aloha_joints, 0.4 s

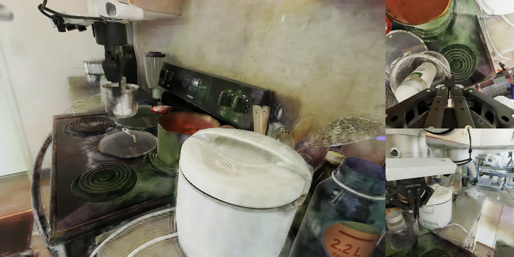R joints 6 -15 12 -119 2 106 41, 463 162 257, 2 0 -100, -41 -91 -1, 4. Camera 352 -399 392, 50 77 -39, 85 -52 8
[0.105, -0.264, 0.218, -2.075, 0.033, 1.856, 0.709, 0.05]

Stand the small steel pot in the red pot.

[0.070, -0.038, 0.235, -1.836, -0.014, 1.817, 0.989, 0.00]
